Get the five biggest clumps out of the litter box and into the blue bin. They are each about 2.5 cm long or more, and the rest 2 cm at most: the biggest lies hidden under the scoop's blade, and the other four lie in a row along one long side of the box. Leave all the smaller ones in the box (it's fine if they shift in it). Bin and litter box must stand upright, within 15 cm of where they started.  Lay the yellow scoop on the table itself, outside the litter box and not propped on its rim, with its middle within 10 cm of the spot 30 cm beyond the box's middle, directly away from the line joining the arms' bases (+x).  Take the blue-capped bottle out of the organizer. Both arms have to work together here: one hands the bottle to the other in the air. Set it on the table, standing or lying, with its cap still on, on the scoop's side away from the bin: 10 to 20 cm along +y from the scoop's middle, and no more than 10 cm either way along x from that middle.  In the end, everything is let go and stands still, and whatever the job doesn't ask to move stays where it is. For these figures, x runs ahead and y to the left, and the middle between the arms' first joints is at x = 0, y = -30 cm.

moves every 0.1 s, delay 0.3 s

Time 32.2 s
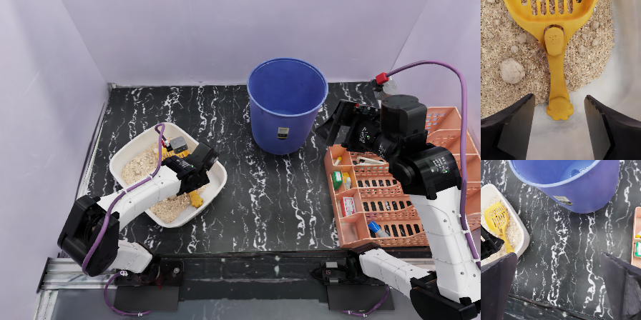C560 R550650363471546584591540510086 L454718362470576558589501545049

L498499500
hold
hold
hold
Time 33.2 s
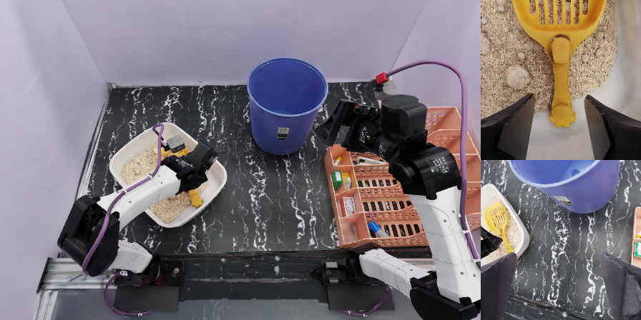C560 R550650363471546584591540510086 L452718364467573559587500549049

L496534498495502502500
L499521499497502501500
L502512500498502500500
L504506501499503499487
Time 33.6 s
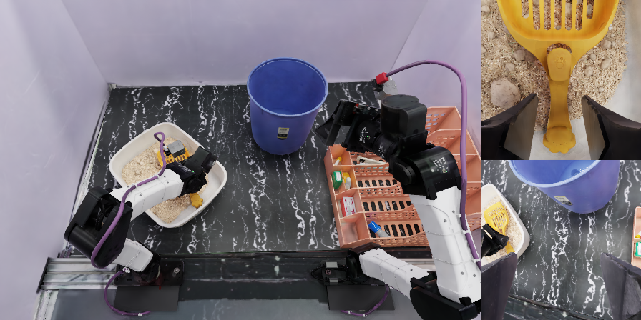C560 R550650363471546584591540510086 L450729366465573559586501551042

L504504502499503499487
L504504501499503499490
L504504500499503499500
L503504500
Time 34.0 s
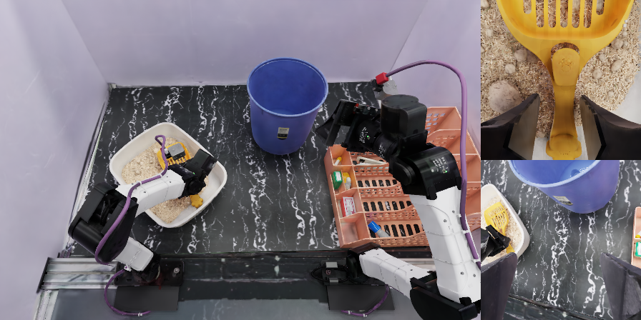C560 R550650363471546584591540510086 L450731366464573558586502551030

L503504499
L502504499
L502502499499501500470
L501501499499500500470
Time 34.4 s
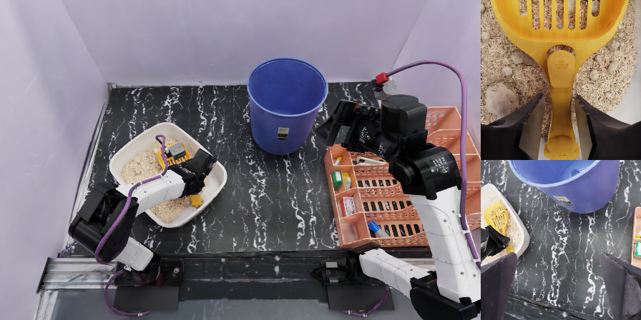C560 R550650363471546584591540510086 L450732366466573559587502549029

L500500499499500500480
L500500499500500500480
L500500499500500500480
hold
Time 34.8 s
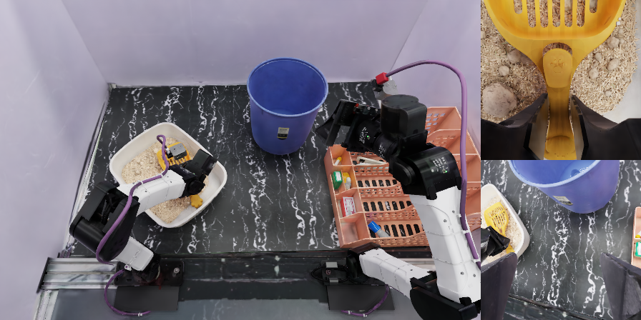C560 R550650363471546584591540510086 L451732366466574558588502548021

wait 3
L490488483491501505490
L480476466482502511490
L492446490490504505490
L509419523503505497490
L514419561513501492490
L507434578514497492490
L495466579506494497490
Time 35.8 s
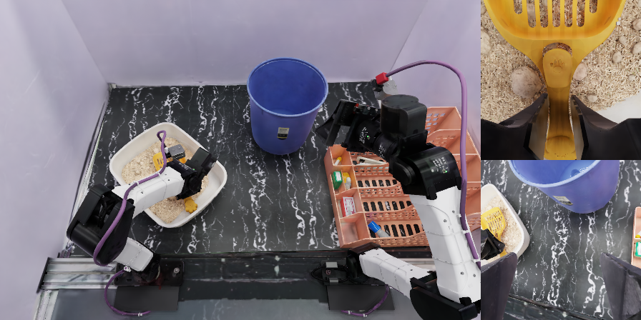C560 R550650363471546584591540510086 L448726362463578551588511546021

L489490577500494499490
L490498575498494500490
L491496574499495499490
L492491578501494498490
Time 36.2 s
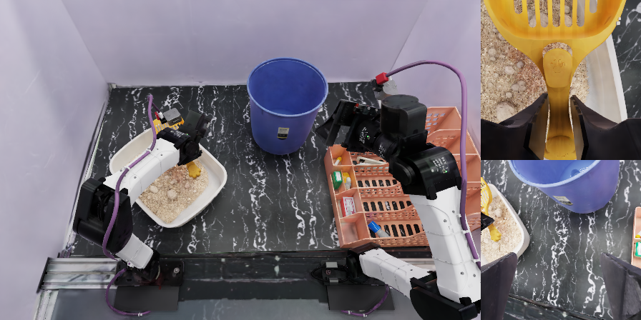C560 R550650363471546584591540510086 L450709384466574558586499551021

L493489580503494498490
L492496579502494498490
L492504576501495498490
L495520565500497499490
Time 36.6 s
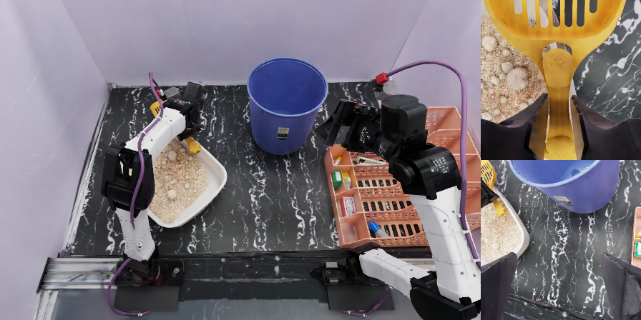C560 R550650363471546584591540510086 L447712408463576553582500558021

L498533555500498499490
L499540531497499500490
L501538517496500500490
L500525508
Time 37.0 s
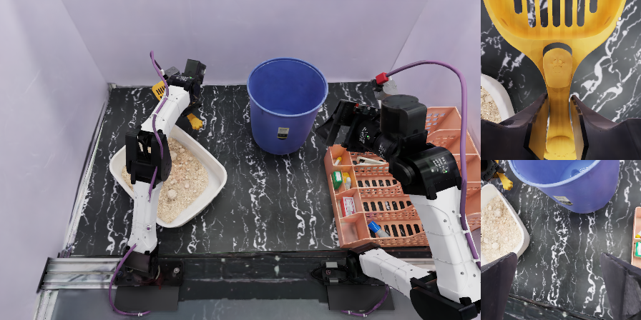C560 R550650363471546584591540510086 L446717433461576552578497562021

L500512510
L499503509503500500490
L498502506503500500490
L497499506
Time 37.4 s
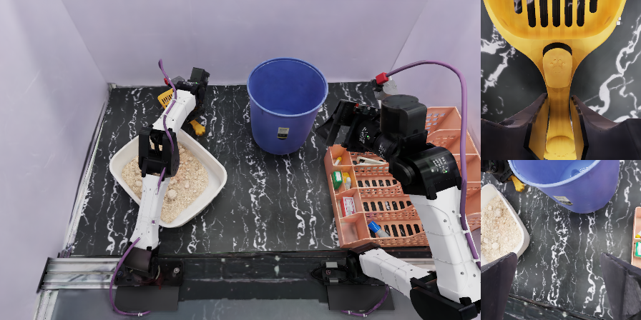C560 R550650363471546584591540510086 L446733437460580546578503563021

L497499505
L497495505502500500514
L497496505502500500506
L497496505502500500505
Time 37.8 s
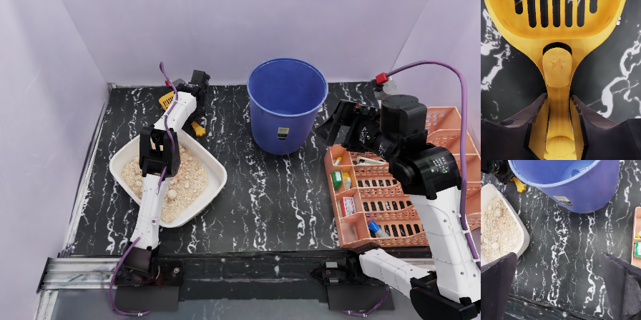C560 R550650363471546584591540510086 L446736437461580546578503562021

L497495505
L498496504
L499496504
L500496503
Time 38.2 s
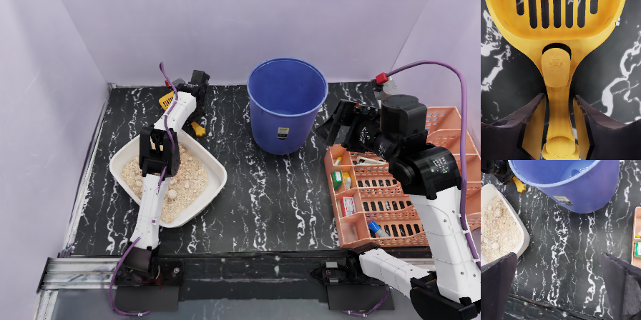C560 R550650363471546584591540510086 L446736438460580546578503562027

L501496502501500500521
L501496502501500500521
L501497502501500500516
L501497501
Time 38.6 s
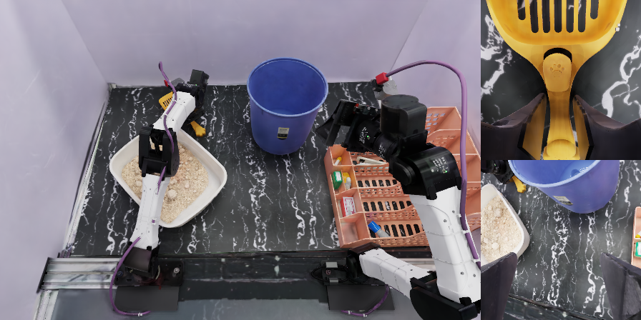C560 R550650363471546584591540510086 L445736438460579546578503562028

L501497502
L501497502
L501497501
hold
hold
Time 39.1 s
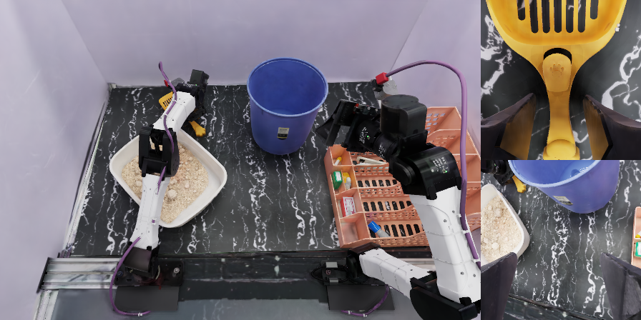C560 R550650363471546584591540510086 L445735438461579546578502562047

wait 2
L498489488494501502500
L497478476488503503500
L505454497497512501500
L513440520508520499500
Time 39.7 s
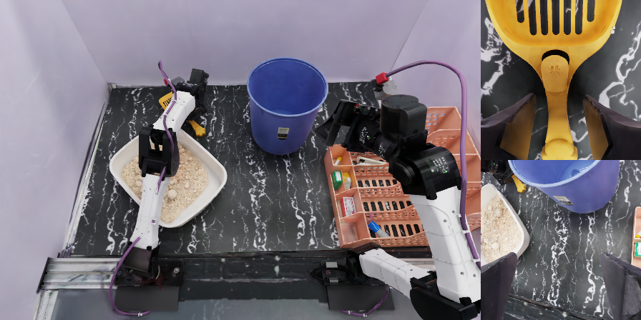C560 R550650363471546584591540510086 L445735439461579547578502562047

L510447491501529499500
L503455454491536502500
L497468438485540503500
L495461450491542501500
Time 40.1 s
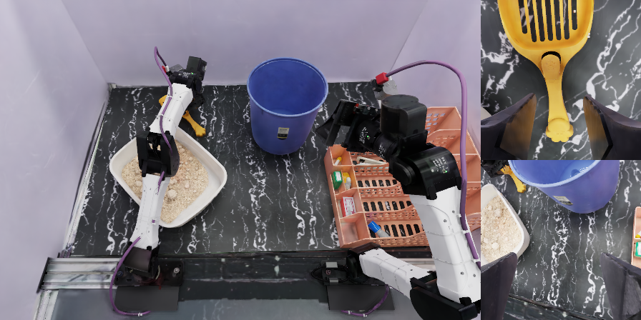C560 R550650363471546584591540510086 L446720441465577553584500555047

L495468470495542499500
L495488471492543500500
L496501467490544501500
L496503463489545501500
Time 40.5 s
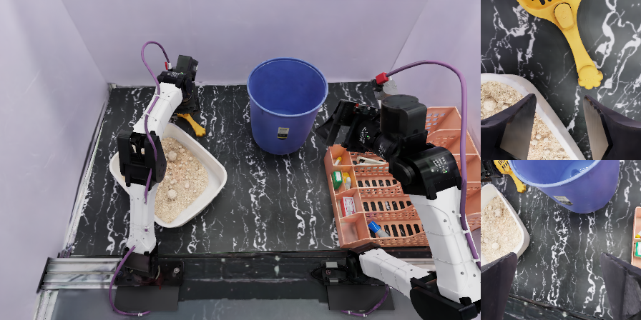C560 R550650363471546584591540510086 L444708424483583553598508519047

L496499462491545500500
L495493464492544499500
L495495463492544499505
L495499462490544499505
